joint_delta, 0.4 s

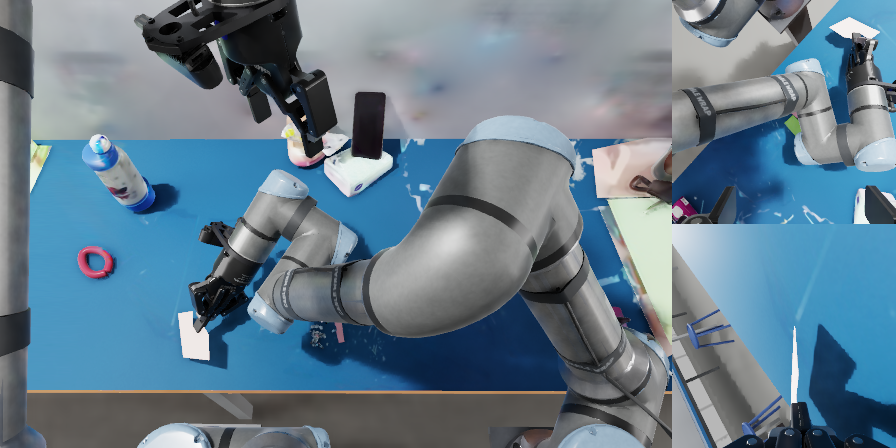R joints -30 -131 -104 -20 145 37, 247 320 49, -63 54 -56, 19 -58 -79, 1. L joints -89 -80 -73 -126 83 -134, 327 119 492, -15 -12 -98, 70 69 -19, 88. Camera -19 59 913, 49 1 -87, 1 -100 -1

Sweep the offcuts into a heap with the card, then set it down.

R499483501514500499514
